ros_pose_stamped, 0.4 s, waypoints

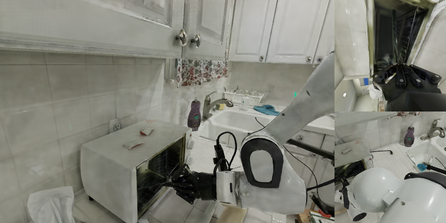R 624 77 103, 96 -7 -26, -26 -8 -96, 4. Camera 484 503 471, 31 -90 -29, -94 -34 4
pose: {position: {x: 0.6244, y: 0.0768, z: 0.1032}, orientation: {x: -0.568, y: 0.553, z: -0.469, w: 0.390}}
gripper: {position: 0.0038}

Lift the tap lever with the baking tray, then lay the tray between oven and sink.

pose: {position: {x: 0.5773, y: 0.1446, z: 0.1361}, orientation: {x: -0.406, y: 0.665, z: -0.554, w: 0.295}}
gripper: {position: 0.0004}
